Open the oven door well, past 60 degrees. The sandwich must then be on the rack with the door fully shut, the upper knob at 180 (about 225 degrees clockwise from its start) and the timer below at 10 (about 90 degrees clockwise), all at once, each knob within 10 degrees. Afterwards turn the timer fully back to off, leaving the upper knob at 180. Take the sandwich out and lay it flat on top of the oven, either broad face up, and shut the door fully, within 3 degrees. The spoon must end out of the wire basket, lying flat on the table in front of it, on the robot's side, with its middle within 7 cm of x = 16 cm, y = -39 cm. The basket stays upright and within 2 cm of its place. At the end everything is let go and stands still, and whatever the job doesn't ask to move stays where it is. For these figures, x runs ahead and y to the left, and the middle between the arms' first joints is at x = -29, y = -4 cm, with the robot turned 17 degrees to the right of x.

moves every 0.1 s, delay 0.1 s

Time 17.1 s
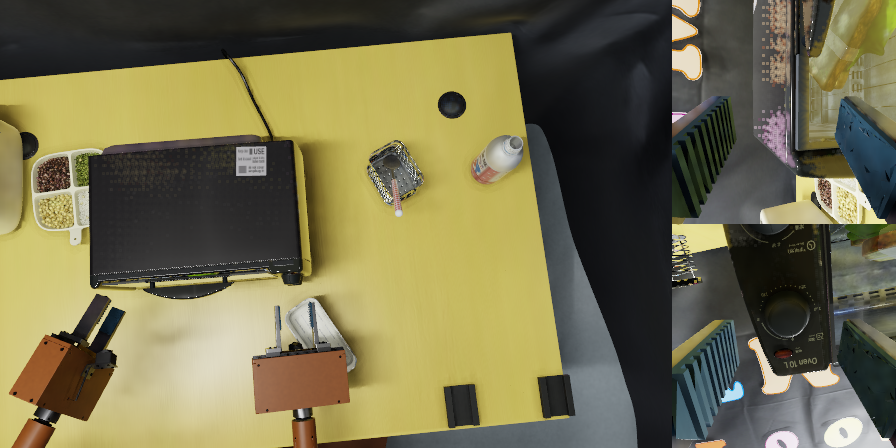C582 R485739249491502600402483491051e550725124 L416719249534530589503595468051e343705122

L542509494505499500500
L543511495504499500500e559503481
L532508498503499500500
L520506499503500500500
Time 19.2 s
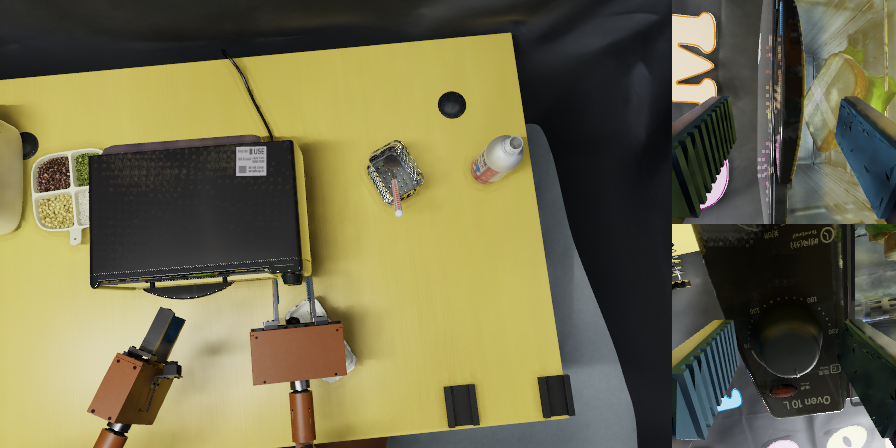C582 R484740261491503600402483492050e544725131 L438723246535520591503597477051e370707111

R500499502500500500460
R500500501500500500460
R500500500500500501464
R500500500500500501466
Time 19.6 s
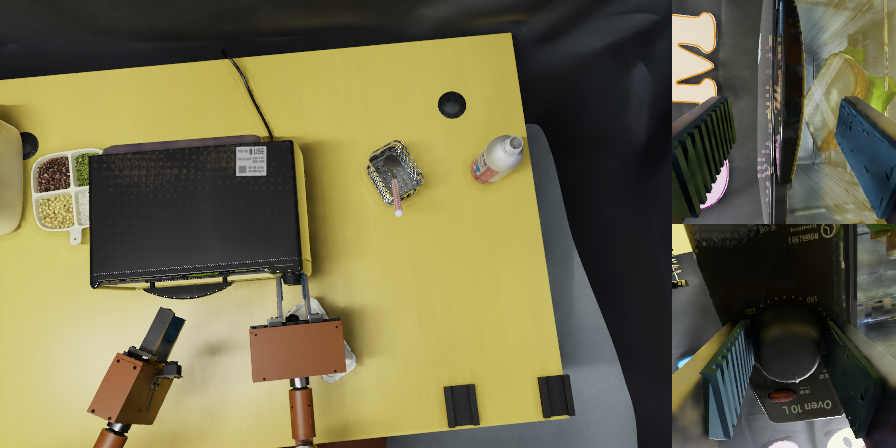C582 R484740262491503600402482491035e544725132 L438723246535520591503597477051e370707111

R500500500499500512466
R500500500498501524466
R500500500497501537490
R500499500496501547490
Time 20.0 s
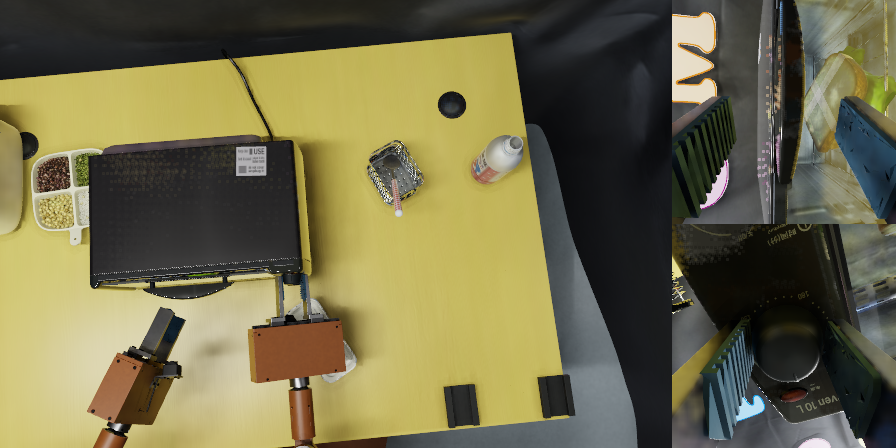C582 R484739262491503600411456493035e545725132 L438723246535520591503597477051e370707111

R500500501495501549490
R500500501495502549490
R500499500496502549490
R500500500496502549490
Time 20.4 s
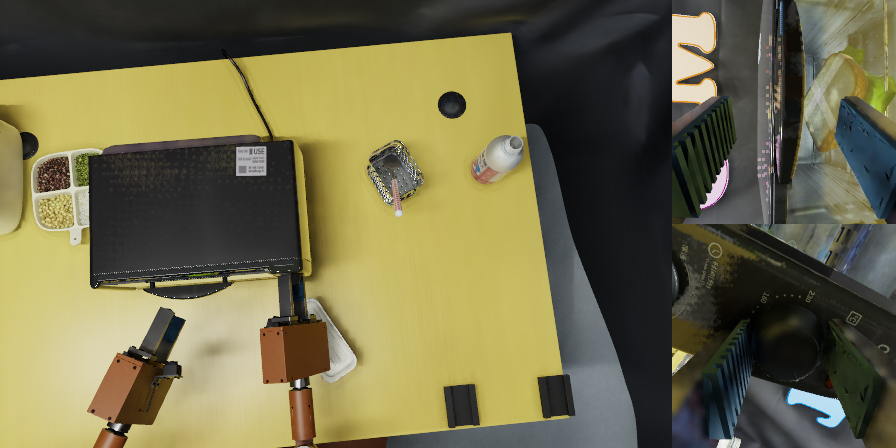C582 R484739262490503599467406500035e547725134 L438723246535520591503597477051e370707111

R500500500496502549490
R500500500496501549490
R500500501496501549490
R500500501496502550490e496500497
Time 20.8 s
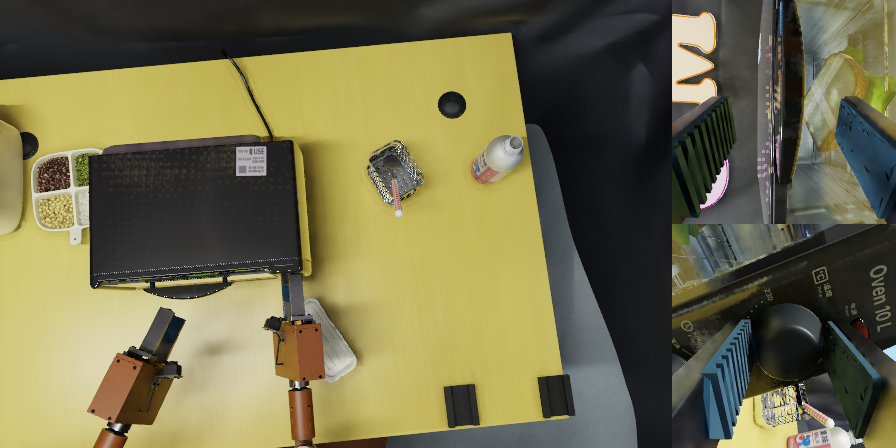C582 R484739262491503600543410507035e548725135 L438723246535520591503597477051e370707111

R500500500496502549490e495500496
R501501500495502549490
R500500500495501549490
R500500500496501549490
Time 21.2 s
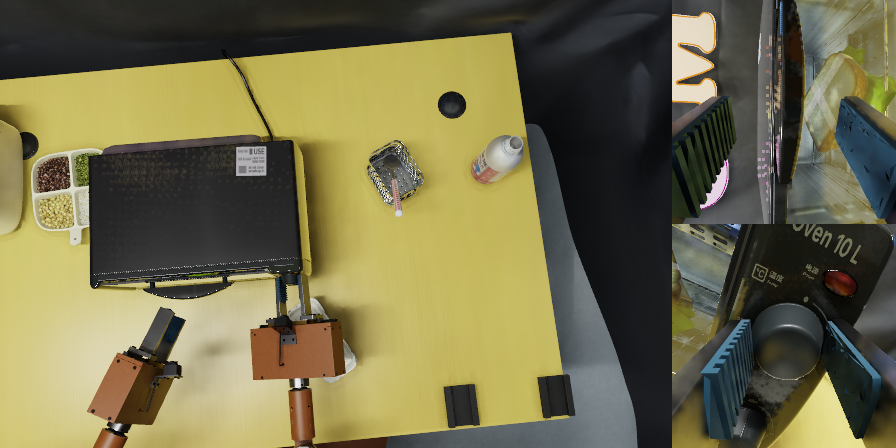C582 R484739262491503600594467510035e547725135 L438723246535520591503597477051e370707111

R500501501496502549490
R500500501496502549490e496500498
R500500500495502549490e496500496
R500501500495502550490
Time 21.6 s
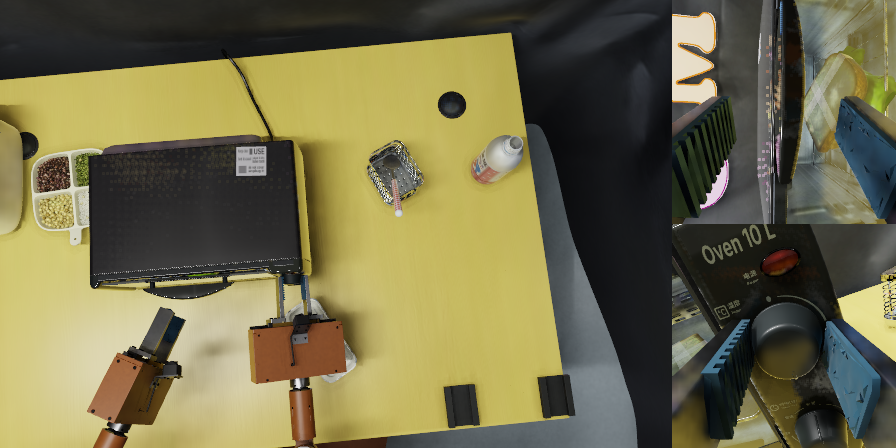C582 R484739262491503600590542507035e548725135 L438723246535520591503597477051e370707111

R501500501497501537490
R500500500498500524490
R500501500499500513515e496500495
R500501500500500503515e494500494
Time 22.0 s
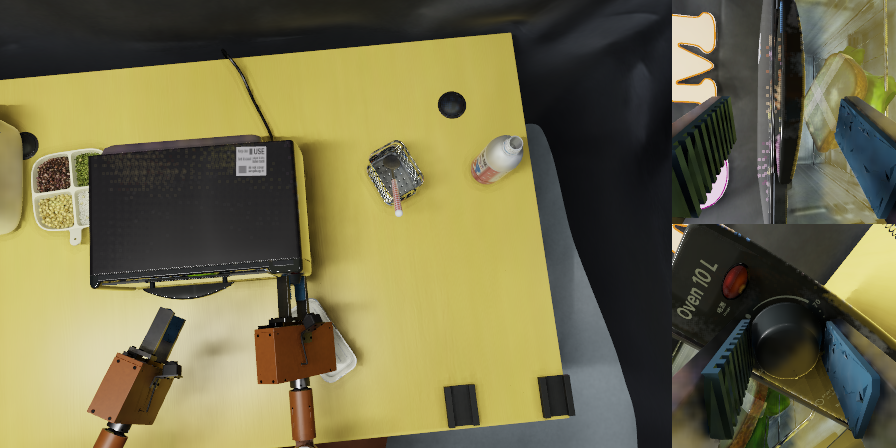C582 R484739262490503599558581503036e548725135 L438723246535520591503597477051e370707111

R501501497500501500513
R501500495
R501501488499499490500
R501501482498498479500
